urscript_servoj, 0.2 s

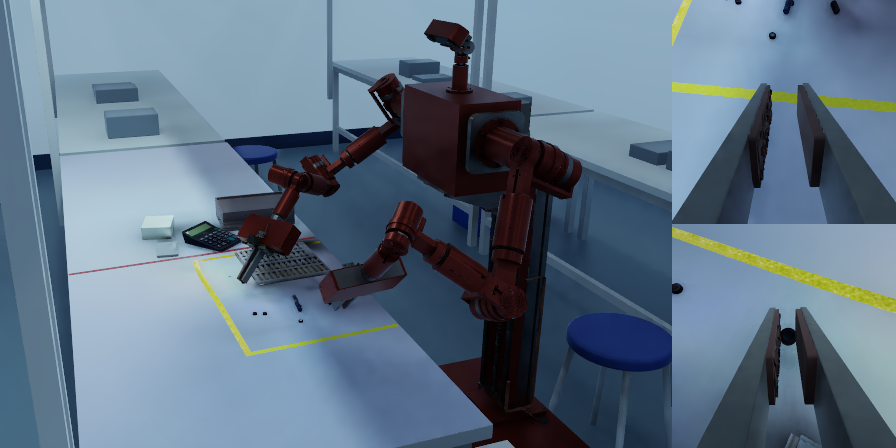R joints 145 -84 -134 -74 32 65 14, 560 -75 45, 63 39 -67, 50 -87 -4, 9. L joints -115 -64 100 -107 -73 98 47, 431 296 117, 10 -70 -71, -99 -14 0, 15. Camera 944 1676 839, -32 -88 -34, -94 34 0
servoj([2.5287, -1.4581, -2.3379, -1.2940, 0.5636, 1.1276, 0.2494]) # right
rq_move(231) # right
servoj([-2.0120, -1.1224, 1.7450, -1.8623, -1.2749, 1.7029, 0.8284]) # left
rq_move(215) # left

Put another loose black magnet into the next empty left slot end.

servoj([2.4599, -1.2699, -2.3498, -1.5125, 0.6498, 1.1548, 0.2621]) # right
rq_move(253) # right
